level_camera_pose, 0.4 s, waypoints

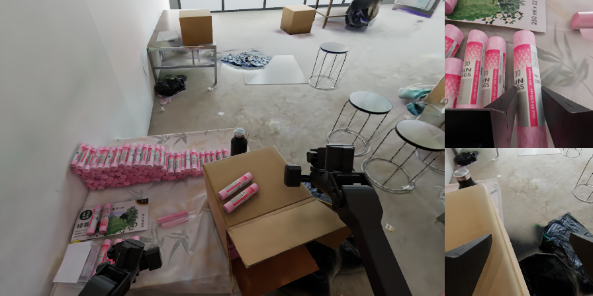R 265 523 418, 2 60 80, 100 1 -3, 86. L -312 779 245, -19 78 60, 96 0 29, 20. Camera 819, -1 71 71, 100 1 0
R566631355502560580600501497086 L422695311481578560596500529020

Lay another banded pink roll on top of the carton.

L424691313485577562597499525014
